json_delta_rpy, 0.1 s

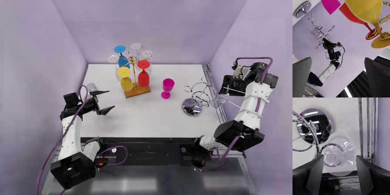R 275 -451 263, 52 -4 -85, -13 -99 -3, 56. L 243 228 246, 60 -72 -35, 71 27 65, 91. Camera -110 11 858, 51 0 -86, 0 -100 0

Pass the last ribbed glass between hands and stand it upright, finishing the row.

{"right": {"position": {"x": -3.4, "y": -7.4, "z": 1.6}, "rotation": {"roll": -0.7, "pitch": 0.2, "yaw": -0.4}, "grip": 0.49}, "left": {"position": {"x": -0.3, "y": -0.3, "z": 0.1}, "rotation": {"roll": 0.1, "pitch": 0.0, "yaw": 0.1}}}
